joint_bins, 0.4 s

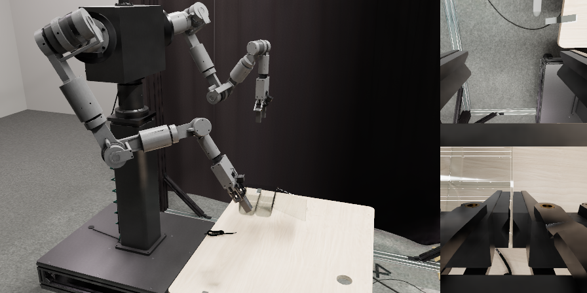R joints 118 -99 -108 -74 -11 71 34, 477 -114 134, 54 6 -84, 13 -99 1, 2. L joints 58 89 -94 -109 -12 139 -22, 367 462 296, -1 -1 -100, 0 -100 1, 74. Camera 849 -1408 860, -33 88 -34, 94 35 0

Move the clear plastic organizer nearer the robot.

128 115 97 154 107 122 184 0 128 128 128 128 128 128 128 255
